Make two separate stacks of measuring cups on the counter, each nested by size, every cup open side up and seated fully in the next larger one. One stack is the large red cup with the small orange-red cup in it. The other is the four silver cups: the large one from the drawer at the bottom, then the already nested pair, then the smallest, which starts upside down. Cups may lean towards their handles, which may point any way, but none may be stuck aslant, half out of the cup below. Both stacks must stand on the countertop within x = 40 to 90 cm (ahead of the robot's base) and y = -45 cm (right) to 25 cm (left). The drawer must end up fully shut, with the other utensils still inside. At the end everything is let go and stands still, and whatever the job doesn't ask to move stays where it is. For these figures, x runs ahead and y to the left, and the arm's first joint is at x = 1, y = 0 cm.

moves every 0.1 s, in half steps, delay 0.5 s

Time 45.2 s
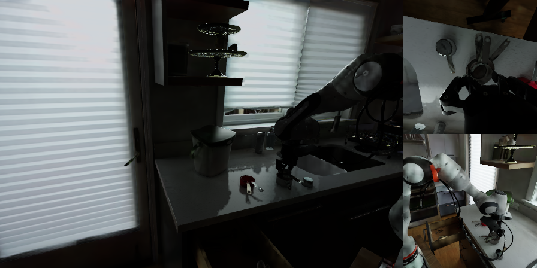C517 R610624473500600501413501451061e622498369

hold
R500500500498500500521
R500502500498500500521
R500500500498500500521
R500500500498500500513
R500490500
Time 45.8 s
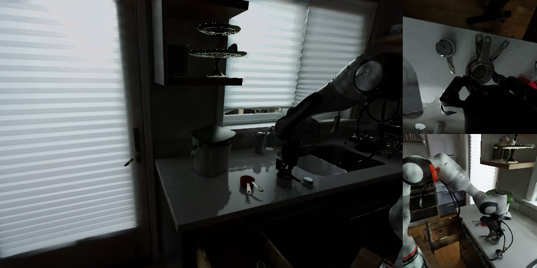C517 R610623472500600501413501451061e622498369

R500478500
R516458499507496505500
R535444499516492511500
R573452490532484524500
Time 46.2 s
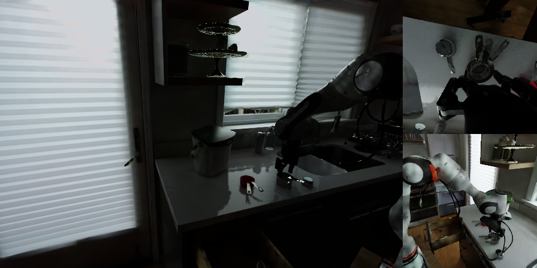C517 R610623472500600501413501451080e622498369

R574468486530486522500
R588486476536486525500
R574494475533488521500
R571502479536484523500
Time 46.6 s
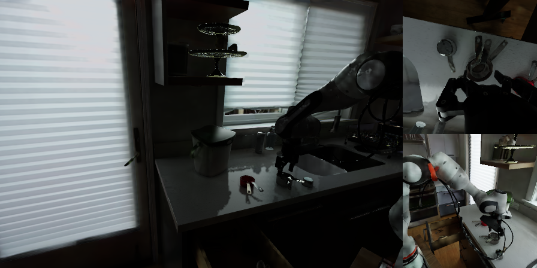C517 R610620472499600502414500449081e623497367

R573504481537484519500
R581506483539484522500
R582506485539486520500
R589520484541484522500
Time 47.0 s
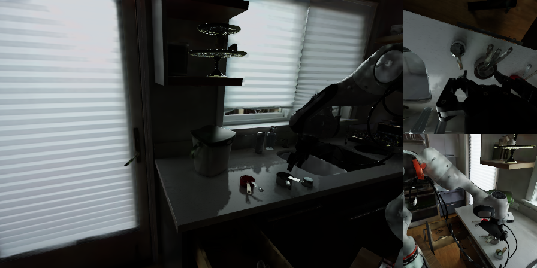C517 R620615472484597516418495443081e628493359

R591534483542482524500
R567540488529486518500
R549548497517490509500
R522540504506494501500
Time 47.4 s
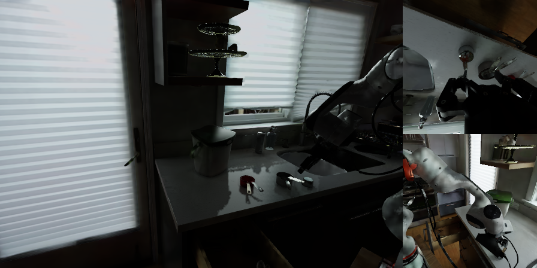C517 R631615469468590531423495436081e631492355

R504530511
R502518513
R503512515
R503512515
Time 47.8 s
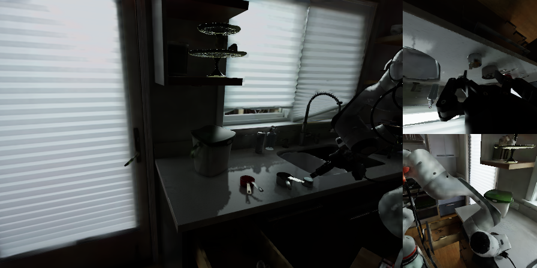C517 R642618466455577545428499430081e635492356

R504512513
R504514511
R504512509
R505510505
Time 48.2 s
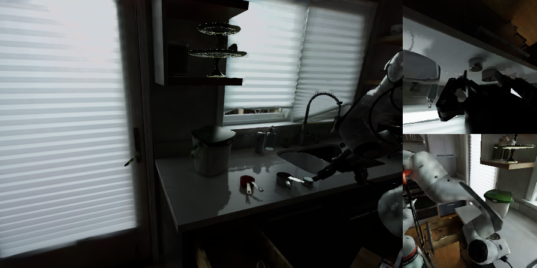C517 R644621465454576545430500429081e636493358

R504504503
hold
hold
R502496498
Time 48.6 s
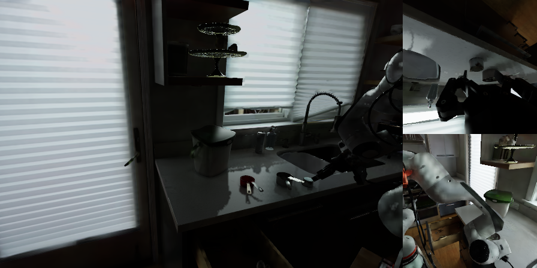C517 R644621466454576545430500428081e636493359

R502498498
R503498496
R501498496
hold
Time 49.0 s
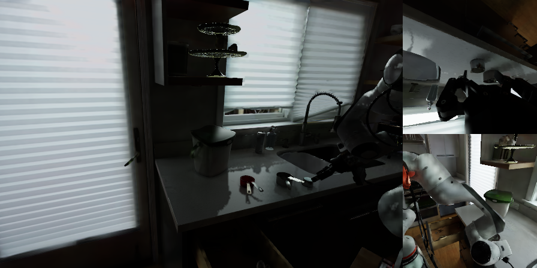C517 R644623467454577545430500428081e637494361

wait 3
R496506501
R491514506
R481532517
R475548524
R472560529
R475562534
R481552533
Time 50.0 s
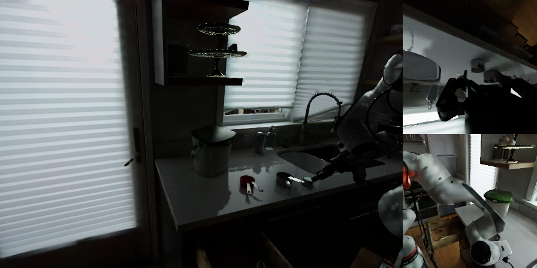C517 R644623467454576545430500429081e637494361

R488542530
R495528524
R499518518
R501512515
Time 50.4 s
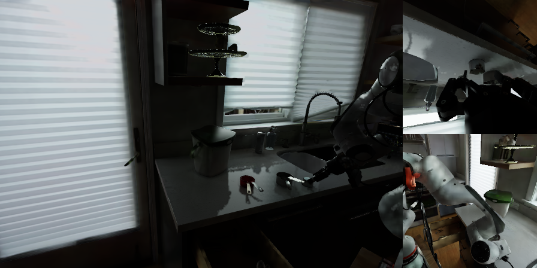C517 R640627469454576546430500429081e636495364

R502510513
R500510510
R501508506
R501506504
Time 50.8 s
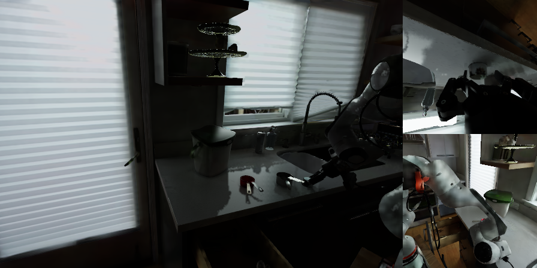C517 R638631471454576545430500428081e636498369

R504502501
R504498501
R502496498
hold
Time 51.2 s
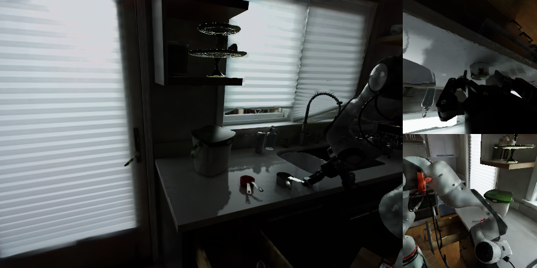C517 R637632472454577545430500428081e636499370

R498498498
R496498497
R496498497
R498498498
